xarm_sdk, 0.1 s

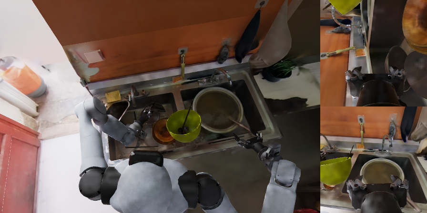R 297 -462 416, 77 28 -58, 35 -94 2, 90. L 531 25 186, 83 -52 -21, -18 11 -98, 89. Camera -19 -43 1409, 41 2 -91, 3 -100 -1
right.set_servo_cartesian([296.9, -462.0, 415.7, 178.3, -54.8, 21.8])
right.set_gripper_position(850)
left.set_servo_cartesian([530.8, 24.7, 186.0, -102.2, 0.1, -122.4])
left.set_gripper_position(844)

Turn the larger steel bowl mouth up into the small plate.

left.set_gripper_position(808)
